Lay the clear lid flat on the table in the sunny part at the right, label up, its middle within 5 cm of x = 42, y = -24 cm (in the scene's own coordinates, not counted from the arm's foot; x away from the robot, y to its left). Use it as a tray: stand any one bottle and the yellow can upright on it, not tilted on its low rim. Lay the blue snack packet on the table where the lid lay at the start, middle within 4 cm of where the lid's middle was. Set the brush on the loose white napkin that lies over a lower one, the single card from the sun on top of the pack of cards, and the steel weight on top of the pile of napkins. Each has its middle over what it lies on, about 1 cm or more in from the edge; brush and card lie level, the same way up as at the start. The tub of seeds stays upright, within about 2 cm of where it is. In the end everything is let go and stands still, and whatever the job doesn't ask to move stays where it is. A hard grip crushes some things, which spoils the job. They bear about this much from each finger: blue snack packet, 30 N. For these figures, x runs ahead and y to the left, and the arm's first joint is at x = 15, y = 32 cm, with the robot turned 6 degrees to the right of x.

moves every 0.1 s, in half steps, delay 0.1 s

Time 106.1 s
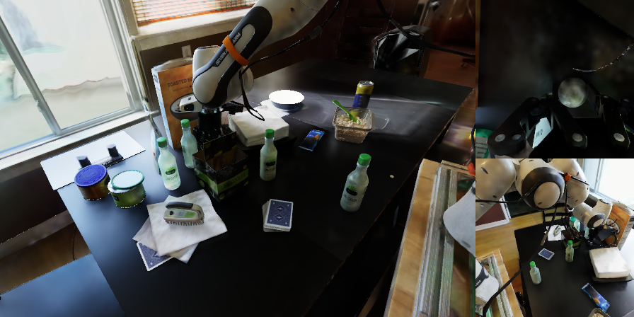C536 R472629425493599491579499438042e558496379

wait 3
R498484499
R498470499
R500456500
R503446499
R505440496
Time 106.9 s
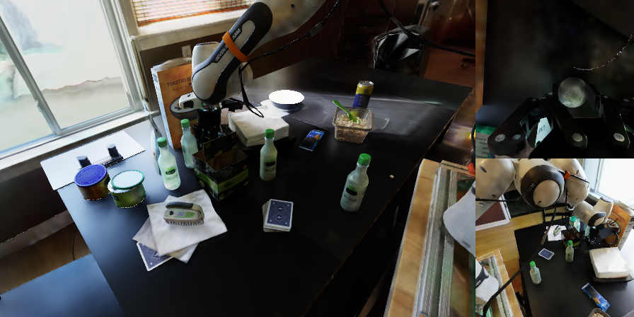C536 R471626426494599491579500438042e558495379

R509438494
R513426494
R516416493
R520406494497504501490
R525402494496506502490
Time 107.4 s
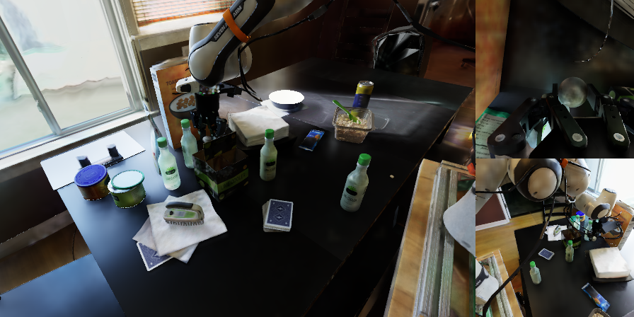C536 R471612429493599492579500438042e562487378

R539408501497510501490
R550416507497512501490
R564428514497512501490
R571438518497512501490
R578450523497512501490
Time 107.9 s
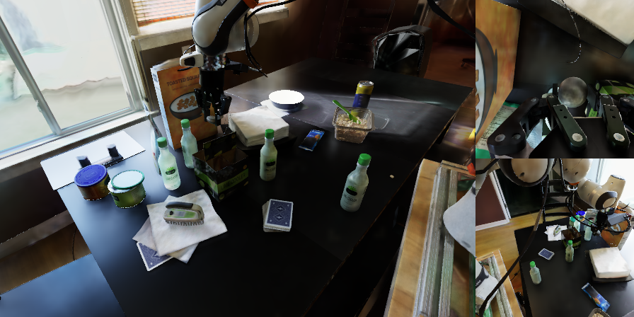C536 R478597434493599492575500433042e568477376

R581458525497510501490
R583468526497510501490
R585476527497508501490
R585486530499508502490
R587492531499506502490
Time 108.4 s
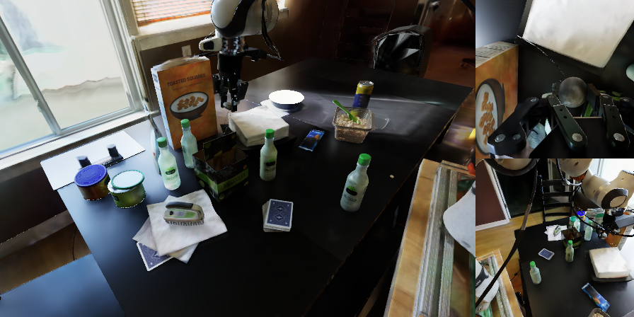C536 R492591443493599492568499427042e575471377

R586498532499506502490
R582504535500506504490
R578518534500506504490
R573530534501506506490
R557546526502506504490
